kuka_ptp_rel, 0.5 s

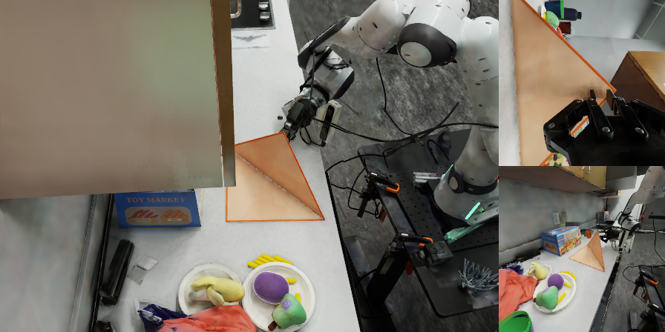R joints -25 34 -25 -124 95 65 -67, 518 -168 158, 64 74 19, -16 -12 98, 26. Camera 793 631 1064, -14 -61 -78, -98 21 1

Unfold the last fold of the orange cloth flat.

PTP_REL {A1 -0.33, A2 -0.18, A3 0.34, A4 -0.04, A5 -0.17, A6 0.22, A7 -0.02}
GRIP(26.7)
